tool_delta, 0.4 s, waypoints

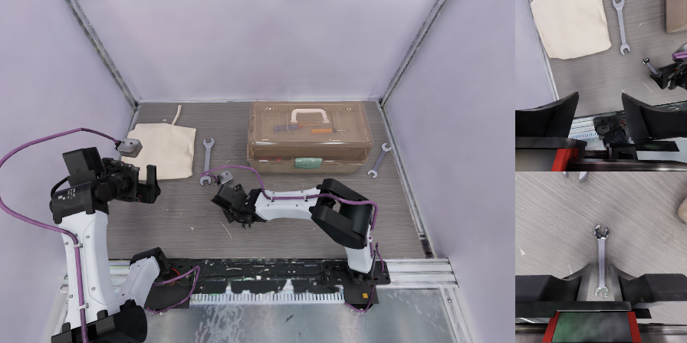R -90 843 326, -32 80 50, 84 -1 54, 42. L -342 646 318, 11 75 65, 98 0 -17, 90. Camera 864, -1 87 49, 100 1 0

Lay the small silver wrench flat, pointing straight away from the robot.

R490510520499500502496 L500500500500500500499
